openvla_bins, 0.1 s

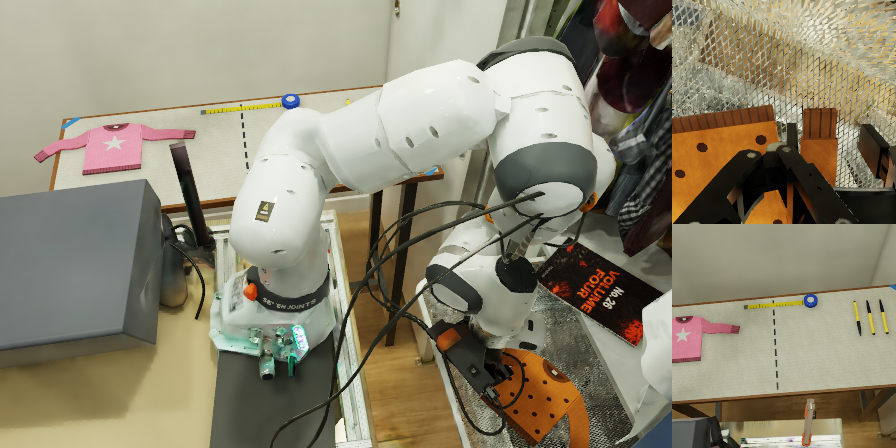R 278 292 1187, 0 65 76, -53 -65 55, 50. Camera 932, 0 -65 -76

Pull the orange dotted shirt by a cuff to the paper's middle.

128 129 130 128 128 128 145
